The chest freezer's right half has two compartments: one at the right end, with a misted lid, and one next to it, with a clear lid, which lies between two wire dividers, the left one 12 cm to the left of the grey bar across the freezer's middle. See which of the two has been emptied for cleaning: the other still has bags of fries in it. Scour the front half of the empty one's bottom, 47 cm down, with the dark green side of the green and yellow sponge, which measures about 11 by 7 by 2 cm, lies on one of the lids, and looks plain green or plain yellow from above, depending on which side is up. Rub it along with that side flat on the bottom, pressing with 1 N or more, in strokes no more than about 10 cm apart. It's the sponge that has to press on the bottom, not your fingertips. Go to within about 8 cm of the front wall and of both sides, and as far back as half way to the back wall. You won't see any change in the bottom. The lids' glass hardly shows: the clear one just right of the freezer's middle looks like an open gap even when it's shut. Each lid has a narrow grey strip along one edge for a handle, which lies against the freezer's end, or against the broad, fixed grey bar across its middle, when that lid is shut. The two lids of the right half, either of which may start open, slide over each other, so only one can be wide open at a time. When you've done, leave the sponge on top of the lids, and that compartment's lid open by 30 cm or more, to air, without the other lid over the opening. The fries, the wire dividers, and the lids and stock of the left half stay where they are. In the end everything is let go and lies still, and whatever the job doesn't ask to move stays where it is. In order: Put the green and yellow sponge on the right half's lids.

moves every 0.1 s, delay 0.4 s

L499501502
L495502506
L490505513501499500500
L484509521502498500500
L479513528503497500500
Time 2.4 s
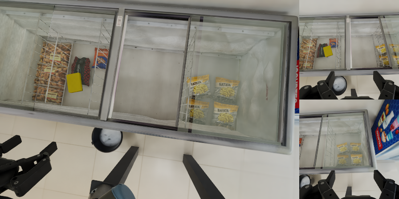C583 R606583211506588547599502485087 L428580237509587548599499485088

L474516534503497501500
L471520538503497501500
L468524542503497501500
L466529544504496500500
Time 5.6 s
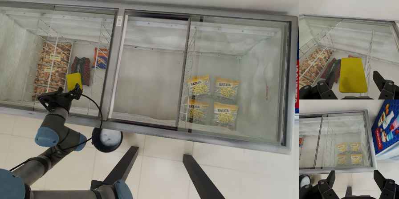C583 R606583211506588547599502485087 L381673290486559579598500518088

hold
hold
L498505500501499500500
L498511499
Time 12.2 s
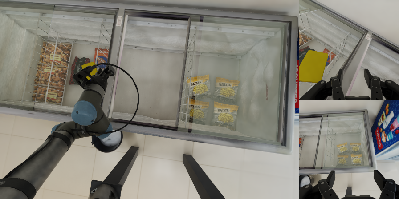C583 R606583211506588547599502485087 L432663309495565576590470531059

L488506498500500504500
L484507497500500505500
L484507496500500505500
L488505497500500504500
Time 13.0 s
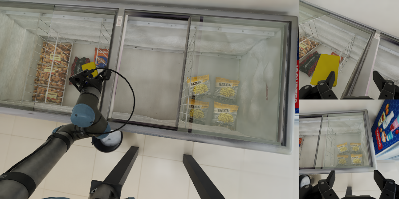C583 R606583211506588547599502485087 L422667307488564576593481531087

L489505497500500504500
L489505497500500503500
L489505498500500503500
L488506497500500504500
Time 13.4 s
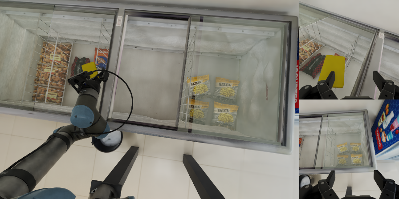C583 R606583211506588547599502485087 L418669306484563576594486531087

L490505498500500504500
L490504498500500503500
L491504498500500502500
L493503498
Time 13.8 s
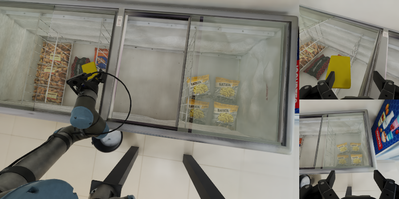C583 R606583211506588547599502485087 L414671306482562576594490531087

L494503498500500502500
L494503499
L493503499500500503500
L494503499
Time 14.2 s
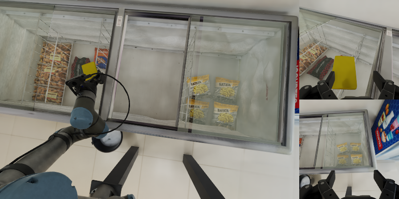C583 R606583211506588547599502485087 L410673305479561577595493531087

L495503499
L495502499500500501500
L496502499
L496502499500500502500
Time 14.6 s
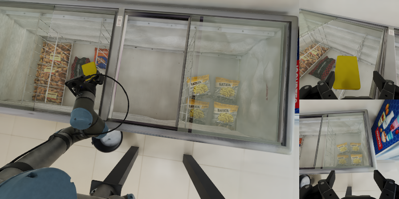C583 R606583211506588547599502485087 L408673305478560577595495531087

L497502499
L497502499
L498501499
L497502499500500501500
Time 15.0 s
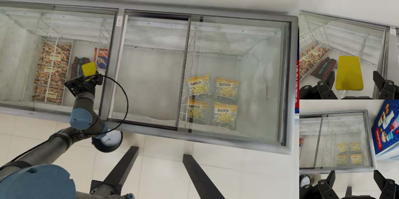C583 R606583211506588547599502485087 L407674304477560577595496531087

L497501499
L497502499
L497501499
L497501500500500501500
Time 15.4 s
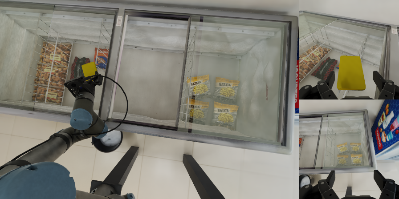C583 R606583211506588547599502485087 L406675304476560577595498531087

L497501500
L497502500
L498501499500500501500
L498501499
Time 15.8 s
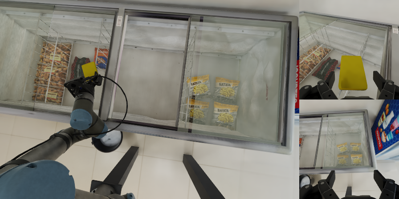C583 R606583211506588547599502485087 L405675304476559577595498531087

hold
hold
hold
hold
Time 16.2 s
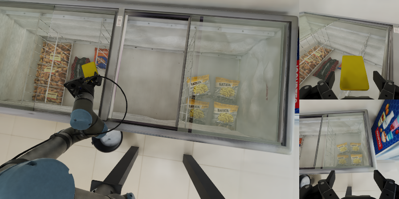C583 R606583211506588547599502485087 L404675304475559577595500531087

L500506500
L501512501
L501511501
L501510501
L501510500
L501511500
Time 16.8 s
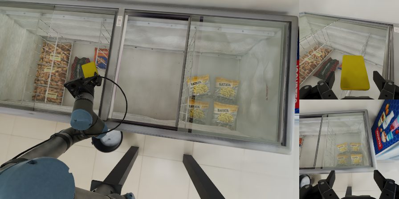C583 R606583211506588547599502485087 L404677304475559577595500531087

L501509501
L500509501
L500509501
L500507500
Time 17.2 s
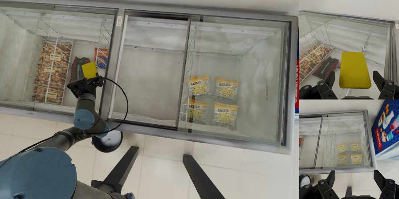C583 R606583211506588547599502485087 L404681304475559577595500531087

L500503500500499500487
L500501500500499500487
L500500501500500500488
hold
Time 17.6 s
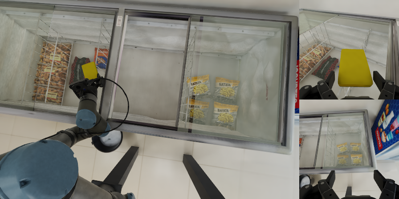C583 R606583211506588547599502485087 L404684304475559577595500531087

hold
hold
hold
hold
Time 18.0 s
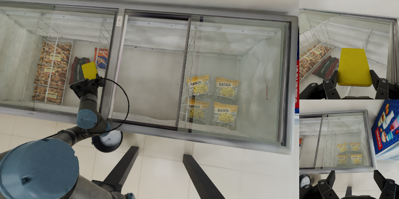C583 R606583211506588547599502485087 L404685304474559577595500532074

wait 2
L500499500500500500478
L500499500500500500478
L500499500500500500479
L500499500500500500487
L500499500500500500488
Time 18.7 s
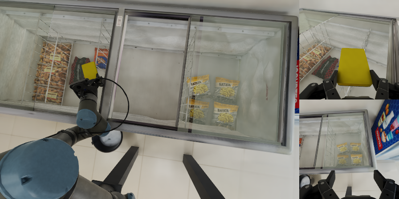C583 R606583211506588547599502485087 L404685304475559577595500532074

L500499500500500500487
L500495500
L500492500
L500487500
L500485500
L500489500
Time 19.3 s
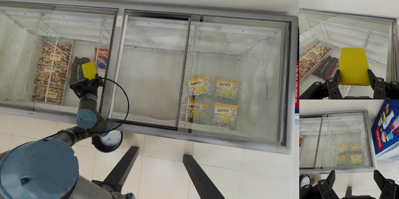C583 R606583211506588547599502485087 L404684304475559576595500532065

L500489500
L500488500
L500489500
L500495500
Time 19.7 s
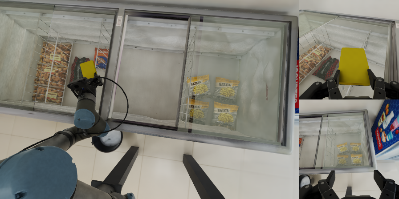C583 R606583211506588547599502485087 L404680304475559576595500532065

hold
hold
L505498501
L517493506501499497490
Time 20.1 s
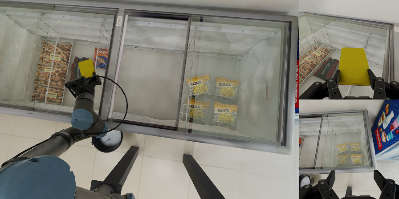C583 R606583211506588547599502485087 L404677304475559577595500532065

L535485512502498493490
L554475517503498488490
L572467517503498485490
L587460515503497483490
L599454510502496482490
L606449502502496480490
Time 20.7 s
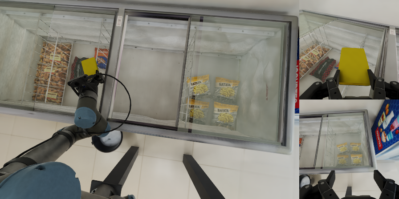C583 R606583211506588547599502485087 L412674306477560577594494533065

L610445493501496480490
L609443483501496480490
L605443475500496481490
L596446468500496482490
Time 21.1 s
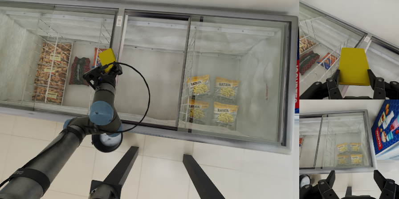C583 R606583211506588547599502485087 L443660311487561578589474536065

L583451465499496484490
L567458465499497487490
L549468471499498490490
L531480481500499494490
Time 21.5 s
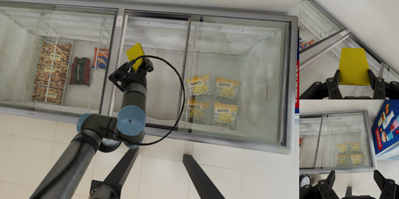C583 R606583211506588547599502485087 L482640304498563578578452540065

L514490492
L503496498
L500498500
hold
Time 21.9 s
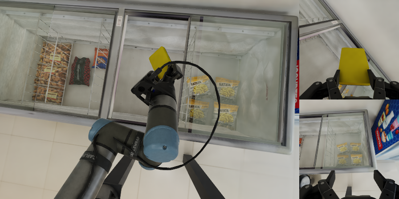C583 R606583211506588547599502485087 L505626292505564577568442544065

hold
hold
L499504503499499500490
L496517509496496500490
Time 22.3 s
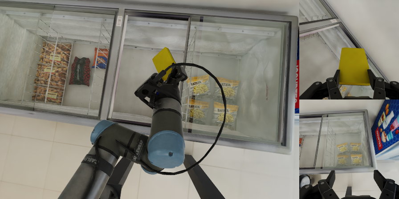C583 R606583211506588547599502485087 L507625291506564577567441544065

L490537517492491499490
L483560525488486499490
L477579530485482499490
L471596531483478500490
L464612529482474501490
L457624523481471503490
L451634514481469505490
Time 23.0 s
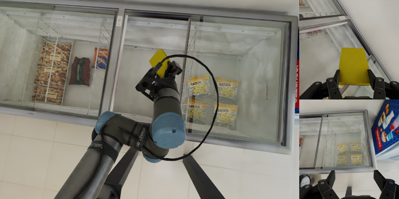C583 R606583211506588547599502485087 L502642299496573568559447560065

L446639503481468507490
L442642492482468509490
L440641480483469511490
L460591483490480508490
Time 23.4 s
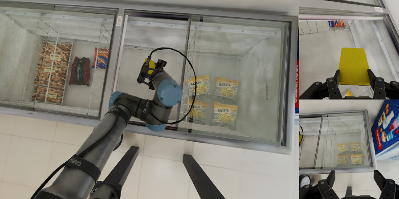C583 R606583211506588547599502485087 L490679307477584548538462584065

L461587475491481509490
L456591466491480511490
L442620450487475515490
L446608445489478515490
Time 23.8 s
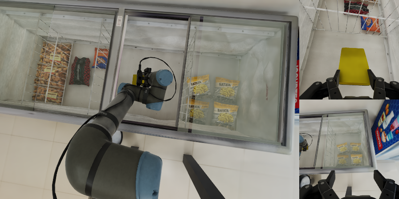C583 R606583211506588547599502485087 L470727304454587516505485599065

L453594444490481515490
L460579447493485514490
L467562453494489512490
L475546462496492508490
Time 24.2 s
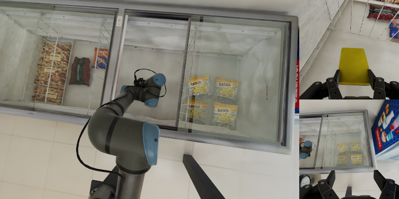C583 R606583211506588547599502485087 L454761292441580492481496598065

L485528475497495505490
L493513488498497502490
L498504496
L499501498
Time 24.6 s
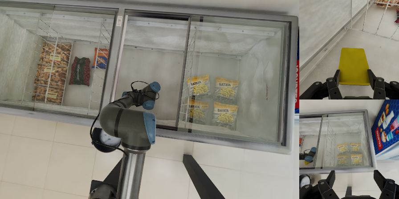C583 R606583211506588547599502485087 L440788274432568474464499593065

L500502498
L500502498
hold
hold
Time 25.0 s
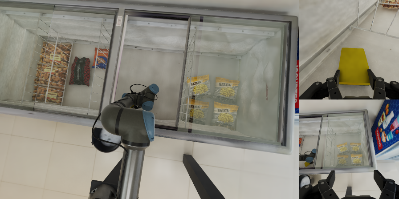C583 R606583211506588547599502485087 L437793270431566470461500592065

hold
hold
L498503500500501500490
L496505499
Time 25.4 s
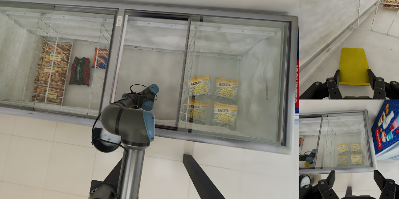C583 R606583211506588547599502485087 L437793269431566470460500592065

L495506499500502501490
L495505499
L496505499500502501490
L497504500
L497503500
L497503499500501500490
L497503500
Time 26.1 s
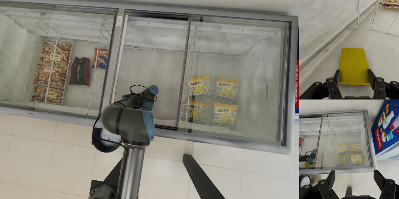C583 R606583211506588547599502485087 L436795269430565471462500592065

L497503499500502500490
L497502499
L497502499
L498502499
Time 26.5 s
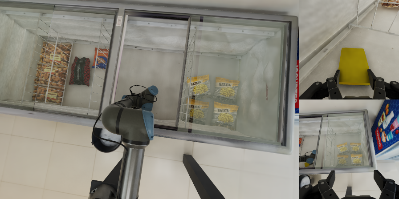C583 R606583211506588547599502485087 L435797269429565472463500593065

L498502499499501501490
L498502500
L498502500
hold
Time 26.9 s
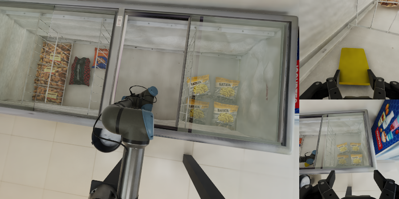C583 R606583211506588547599502485087 L434798268429565473464500593065

L499501500
L498502500
L498502500
L498503500
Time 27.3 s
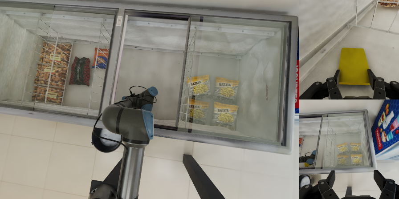C583 R606583211506588547599502485087 L433798268428564473465500594065

L499502500
L499502500
hold
hold
hold
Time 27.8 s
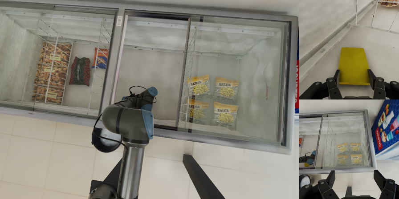C583 R606583211506588547599502485087 L433799268428564473465500594065

hold
L500502500500501500490
L500504500
L500504506500503500490
L501502512500504499490
L501501517501506499490
L501500513501504499490
L501501513501505499490
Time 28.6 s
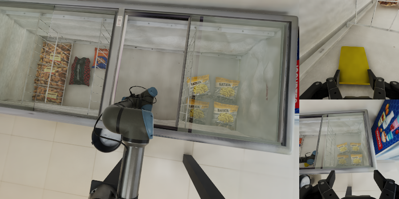C583 R606583211506588547599502485087 L432800268428564474466500594065

L502500514500505498490
L502501517501506498490
L502501516501506498490
L502501516501506498490
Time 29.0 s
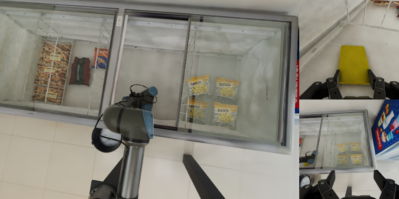C583 R606583211506588547599502485087 L432801273427565479472500596065

L502500516500506498490
L502500517500506498490
L502501517500507499490
L501501512500505499490
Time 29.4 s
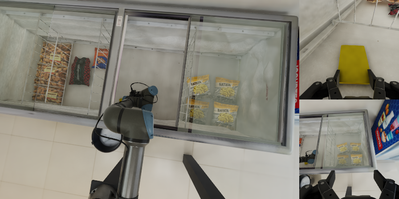C583 R606583211506588547599502485087 L433801279427567484478500598065

L501501512500504499490
L502500513500504499490
L502500517500505499490
L502501516500505499490
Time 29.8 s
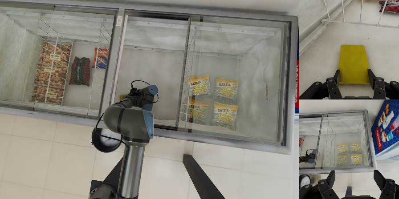C583 R606583211506588547599502485087 L433801285427568490486500599065

L502501512500504499490
L502501512501504500490
L501500513500504500490
L502500517500505500490
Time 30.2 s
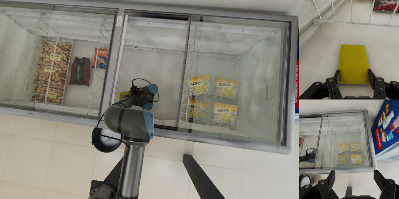C583 R606583211506588547599502485087 L433801290428569494492500600065

L502501517500505499490
L502501512500503500490
L502501512500502500490
L502501512500502500490
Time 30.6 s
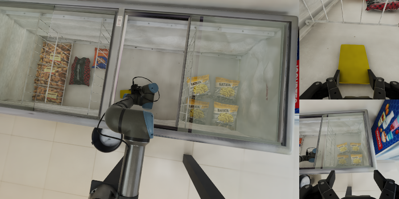C583 R606583211506588547599502485087 L434801295427569498497500600065

L503501516500503500490
L503501515
L504501515500503499490
L506501514500503498490
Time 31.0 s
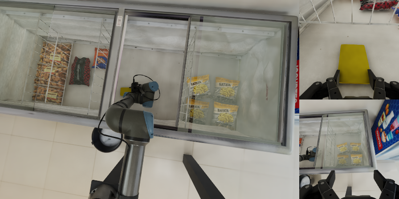C583 R606583211506588547599502485087 L434801300427569501501500600065

L507501515500504497490
L506501512500502497490
L507502511499503497490
L508502512499504496490
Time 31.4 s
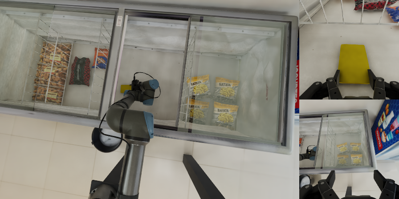C583 R606583211506588547599502485087 L435801306428569504505500600065

L508502512499504497490
L509502509500503496490
L509501509500502497490
L513501509499502496490
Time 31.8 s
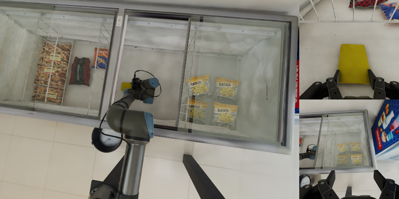C583 R606583211506588547599502485087 L437801310430571506508500600065

L516500510499501496490
L512501504499500497490
L513501502500499497490
L515501500
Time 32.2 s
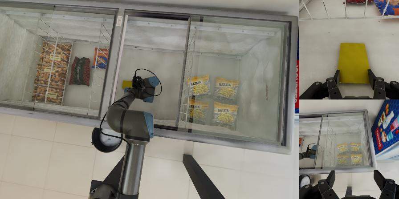C583 R606583211506588547599502485087 L439801314433574508511500599065

L520501501500499497490
L515500501
L514501498500498498490
L516500497500497499490
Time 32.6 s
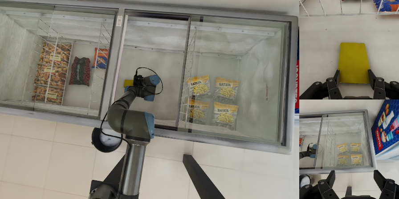C583 R606583211506588547599502485087 L443801315436576507511500599065

L518500496500497499490
L513500492500497499490
L508500487500496499490
L505499484499495499490
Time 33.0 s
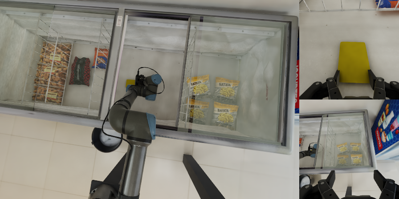C583 R606583211506588547599502485087 L448801315437577506509500600065

L503500484499495500490
L501500483499496500490
L500500482500496500490
L499500482500496500490
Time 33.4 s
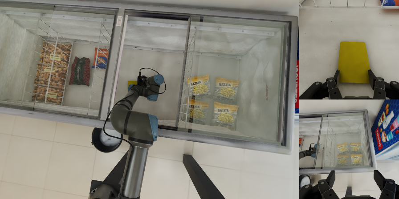C583 R606583211506588547599502485087 L451801312437578503505499600065

L499501482500495500490
L499501483500495499490
L500500482500495499490
L499500483500495499490
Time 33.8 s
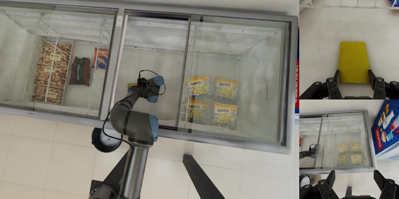C583 R606583211506588547599502485087 L451801307437578500499500600065

L499500483500494500490
L499500483499494500490
L498500482499494500490
L498500482499495500490
